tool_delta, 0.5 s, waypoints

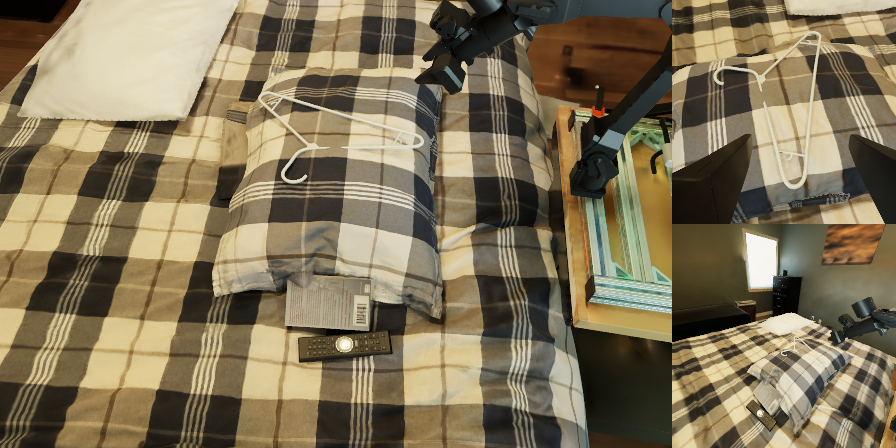R 168 675 864, -68 70 21, 29 1 96, 65. Camera 1084, 0 80 60, 100 0 0

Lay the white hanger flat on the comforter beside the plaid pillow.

R482514548494491506492
